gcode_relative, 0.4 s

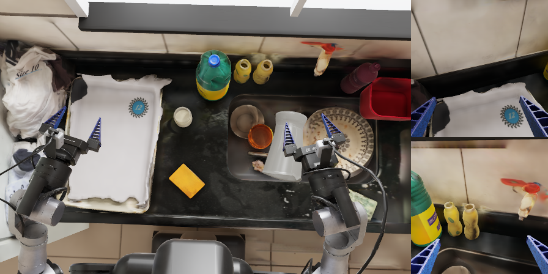R 444 -318 404, 94 26 -23, 26 -96 -1, 103. L 440 320 397, 93 -26 -26, -27 -96 -3, 103. Camera 262 -44 1442, 12 1 -99, 4 -100 0

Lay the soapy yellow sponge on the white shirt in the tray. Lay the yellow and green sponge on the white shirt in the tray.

T1 G91 G1 X-13.8 Y-40.2 Z-27.7 A2.0 B7.3 C-10.7 S103.4
T2 G91 G1 X-17.7 Y-30.8 Z-18.8 A6.8 B2.9 C-10.9 S103.4
